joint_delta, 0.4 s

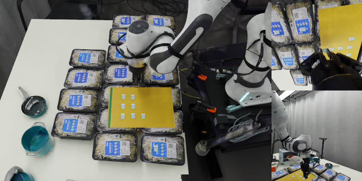R joints 13 10 -8 -137 1 149 8, 506 35 129, 2 -2 -100, 7 100 -1, 25. Camera 485 667 1036, 2 -54 -84, -100 -4 0

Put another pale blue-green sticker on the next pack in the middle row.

R384598476652552435298475
